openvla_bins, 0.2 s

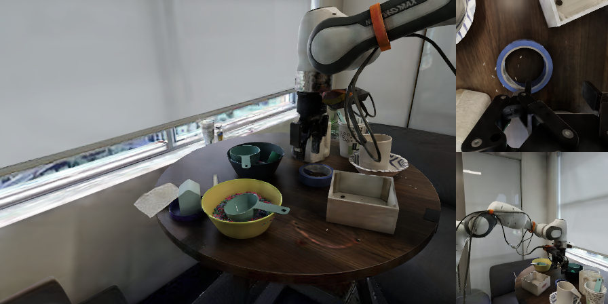R 213 7 739, 3 94 35, -74 26 -63, 70. Camera 393, -7 -92 -38

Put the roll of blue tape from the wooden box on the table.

128 130 129 129 129 128 254
